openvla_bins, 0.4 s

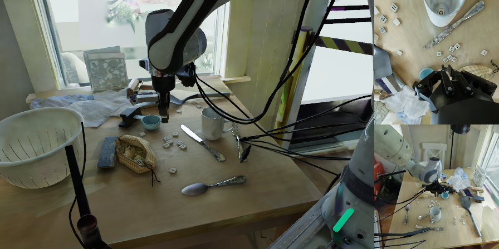R -75 -23 907, 0 83 56, -2 56 -83, 17. Camera 558, 0 -84 -54

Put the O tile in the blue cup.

105 117 152 127 104 114 0
